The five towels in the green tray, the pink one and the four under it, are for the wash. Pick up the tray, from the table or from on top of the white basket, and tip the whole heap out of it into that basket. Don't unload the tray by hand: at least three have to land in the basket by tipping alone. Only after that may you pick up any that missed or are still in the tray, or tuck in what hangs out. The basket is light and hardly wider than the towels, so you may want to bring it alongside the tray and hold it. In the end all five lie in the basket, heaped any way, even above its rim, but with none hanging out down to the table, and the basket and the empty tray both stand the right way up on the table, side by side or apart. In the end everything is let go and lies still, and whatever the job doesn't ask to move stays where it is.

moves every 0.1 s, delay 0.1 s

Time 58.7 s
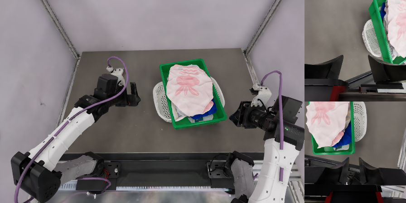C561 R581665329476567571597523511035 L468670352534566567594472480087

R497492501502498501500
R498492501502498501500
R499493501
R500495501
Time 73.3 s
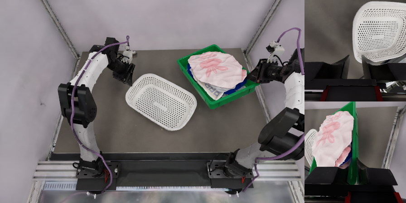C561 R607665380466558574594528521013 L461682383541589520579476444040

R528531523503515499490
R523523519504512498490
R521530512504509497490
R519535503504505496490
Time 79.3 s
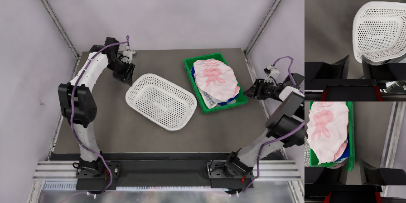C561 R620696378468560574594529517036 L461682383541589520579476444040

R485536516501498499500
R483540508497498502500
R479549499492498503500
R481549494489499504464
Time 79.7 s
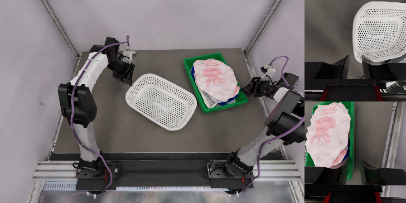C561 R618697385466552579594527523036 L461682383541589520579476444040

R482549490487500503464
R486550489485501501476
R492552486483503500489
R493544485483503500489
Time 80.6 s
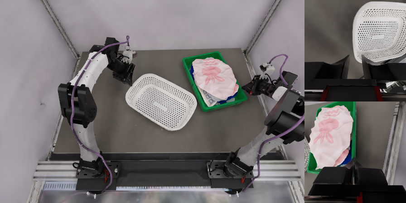C561 R617695385465553577593530522000 L461682383541589520579476444040

R494465489490501500500
R495450495495499499500
R500500500500500500500
R500500500
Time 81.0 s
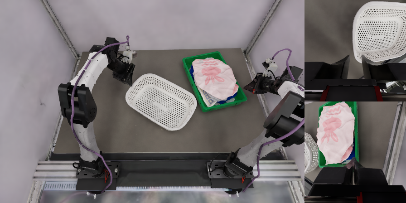C561 R616686383465558574593532519000 L461682383541589520579476444040

R498514498
R498505501
R500501504
R500501504
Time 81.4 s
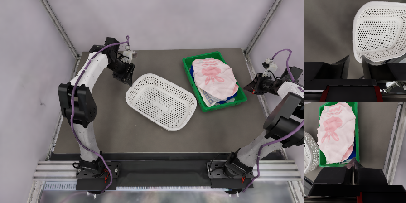C561 R615690381464559573592534518000 L461682383541589520579476444040

R500501504
R500501504
R500501504
R500501504
R500501504
R501500503
R501499503
R501497502
R501497502
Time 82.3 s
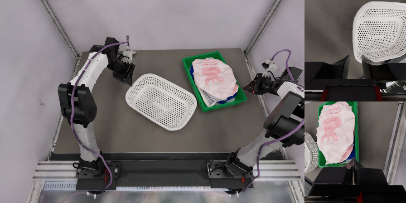C561 R615690382464559573592534518000 L461682383541589520579476444040

R501497502
R501497502
R501497502500500500536
R501498501500500500536
R500499500500500500530
R499502498
R499502498
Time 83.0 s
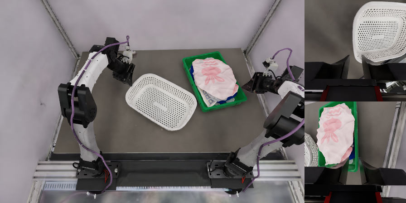C561 R616689383465558573593533519035 L461682383541589520579476444040

R499502498
R499502498
R500510500498499500500
R501518501498498499500
R501525502498497498500
R501528504499496497500
R499526505501497496500
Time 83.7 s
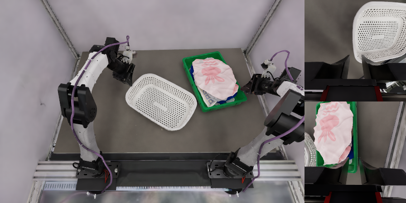C561 R616694383463560571592535518035 L461682383541589520579476444040

R496525505501497496500
R493525503501498497500
R492526502500499497500
R494522500
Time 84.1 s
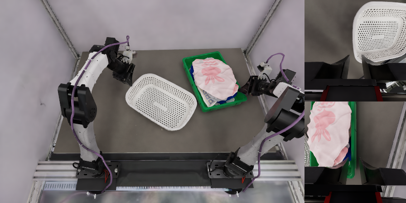C561 R615700385462559571592533521035 L461682383541589520579476444040

R496519500
R497517501
R497517500
R496517498
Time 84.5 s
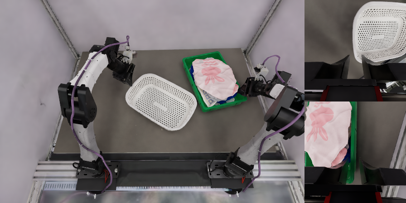C561 R614703386462559572592532523035 L461682383541589520579476444040

R496517497
R496518497
R495521496497501499500
R494521495496501499500
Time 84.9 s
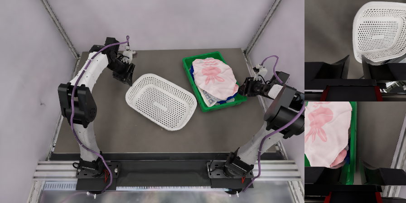C561 R614704387463558573592531523035 L461682383541589520579476444040

R494521494496501500500
R495521492495501500500
R495522490494501500465
R495521490494501500465
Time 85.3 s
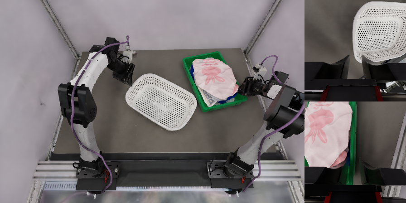C561 R613704388462556574592530524030 L461682383541589520579476444040

R496522489493502499476
R499522489493502498488
R499522489493502498488
R499522489493502498488
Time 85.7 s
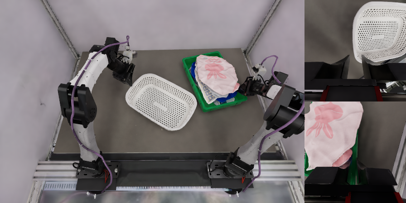C561 R612703389461554574591532525013 L461682383541589520579476444040

R499522489493502498490
R499522489493502498490
R499522489493502498490
R499522489492502498490
R499522489492502498490
R499522488492502498490
R499522488492502498490
R499522488492502498490
R499522488492502498490
R499522488492502498490
R499522488492502498490
R499522489492502498490
R499522488492502498490
R500500500500500500490
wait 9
R501501500499500499520
R501501499499501499520
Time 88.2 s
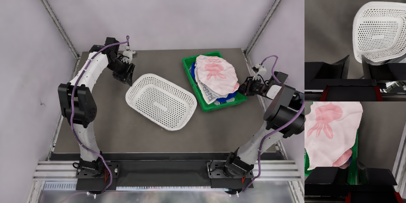C561 R612703389461554574591532525013 L461682383541589520579476444040

R501501500499501499518
hold
hold
hold
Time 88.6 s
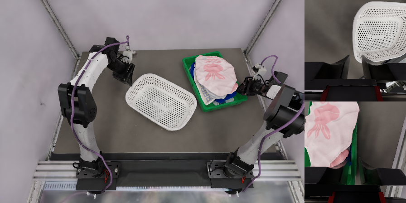C561 R613704389462555574592530524031 L461682383541589520579476444040

hold
R502491497496499500500
R505481496493498498500
R508472493488497495500
R512465491485496492500
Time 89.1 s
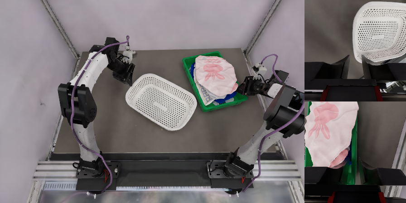C561 R613702388462559571592532523031 L461682383541589520579476444040

R510472484482495490500
R506482476478494490500
R501495468474494491500
R500501466472494491500
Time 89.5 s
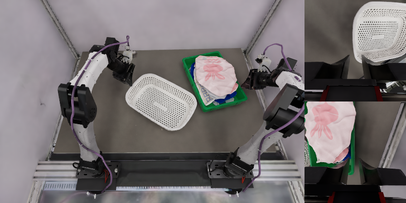C561 R617694386467572560594525522031 L461682383541589520579476444040

R500502473479495493500
R501500475482495493500
R503497478485496494500
R504495483486496494500
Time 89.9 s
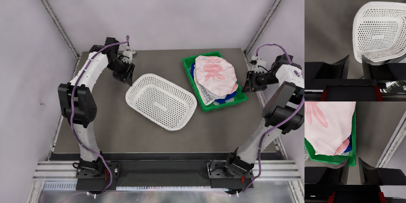C561 R617696379470586541595523520031 L461682383541589520579476444040

R504494488489497495500
R503494488490497495500
R503494488490497495500
R504493489490497495500
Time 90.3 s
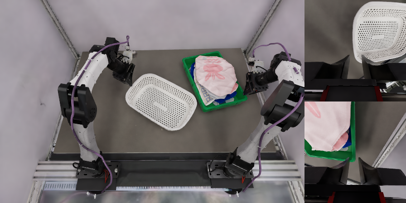C561 R618696374475593528596520520031 L461682383541589520579476444040

R503493491492497496500
R502494494495498497500
R501494495497499499500
R501494499
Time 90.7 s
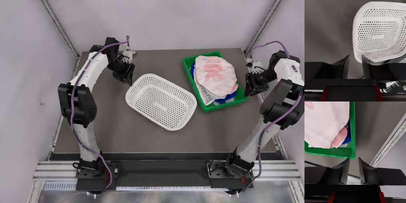C561 R619696372478595520596518521031 L461682383541589520579476444040

R501493501
R501494503
R501494503
R501494503
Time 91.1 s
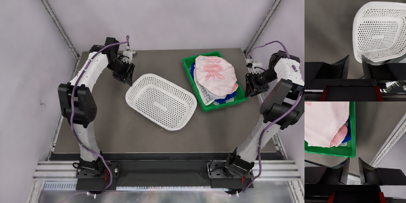C561 R619696372478596519596518520031 L461682383541589520579476444040

R500497502
hold
hold
hold
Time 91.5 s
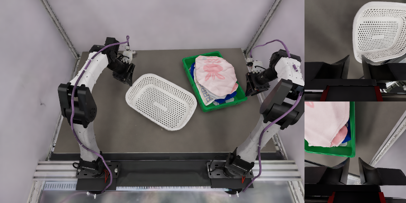C561 R619695372478595520596518521031 L461682383541589520579476444040

R498506503500500499500
R496513505499500497500
R495520507499499496500
R494528507498500496500
R496532504497501496500
R498534502497503497500
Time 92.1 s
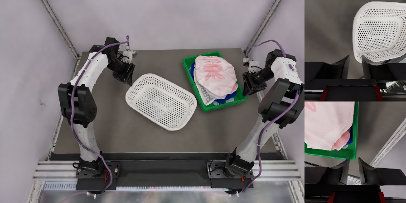C561 R617698374479596519596516524031 L461682383541589520579476444040

R500532502498503497500
R499531503500503497500
R499530503500502497500
R498529503500502497500
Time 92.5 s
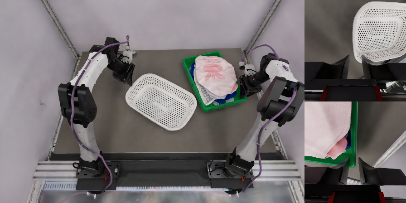C561 R616706375481596518596515524031 L461682383541589520579476444040

R498523506502503499500
R498517507505503500500
R498511511508504502500
R496508514511504504500
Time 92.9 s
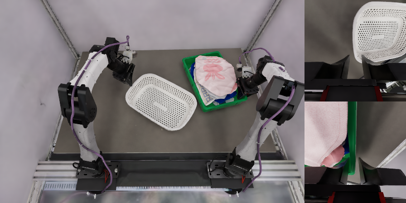C561 R616710377481596520596514524031 L461682383541589520579476444040

R495505517513504505500
R494503518515504506500
R494499515513504505500
R495496515513504505500
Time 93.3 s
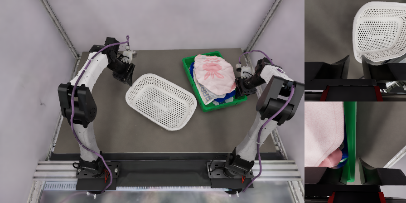C561 R614713380479594527596515524031 L461682383541589520579476444040

R496494515514504505500
R496494516514504505500
R496493514518505508500
R496492512521506510500
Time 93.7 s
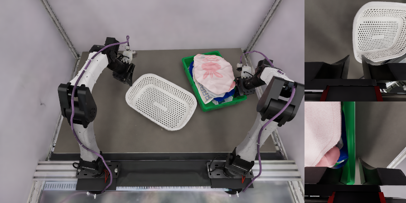C561 R613713382477591534596516523031 L461682383541589520579476444040

R495492509525507513500
R495491508526507514500
R495491508526506515500
R495491507525506515500
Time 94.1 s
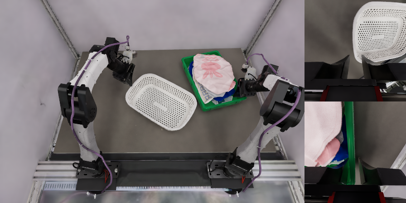C561 R613712383470579553595523520031 L461682383541589520579476444040

R495491506522505513500
R495492504520504511500
R496496501514502508500
R497498499508501505500
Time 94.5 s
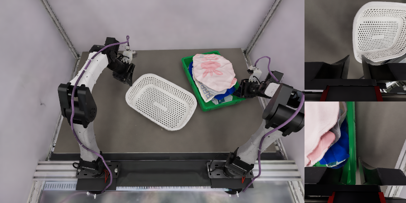C561 R612709386465564568593529521031 L461682383541589520579476444040

R497501497504501503468
R497502497503501502468
R499504496502501501479
R496506493500501503489
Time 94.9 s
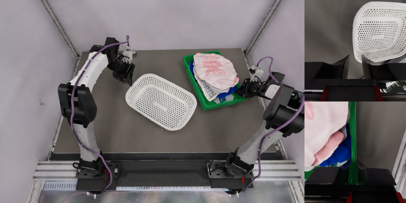C561 R612708387465562570593528522012 L461682383541589520579476444040

R496506493499501503489
R496506493499501503489
R496506493499501503490
R496506493499501503490
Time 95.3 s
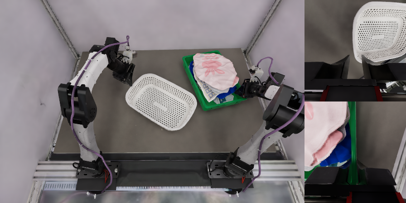C561 R612708387465561571594527522012 L461682383541589520579476444040

R497506493498501504490
R496506493498501504490
R497506493498501504490
R497506493498501504490
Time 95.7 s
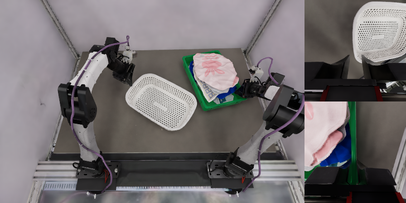C561 R612708387465561572594527522012 L461682383541589520579476444040

R497506493498501504490
R497506493498501504490
R497506493498501504490
R496506493498501504490
R497506493498501504490
R497506493498501504490
R497506493498501504490
R498498494498501504490
R500490495498501504490
R502479497498501504490
R504468498498501504490
R505455500499500504490
R505443501500501504490
R504438502502501503490
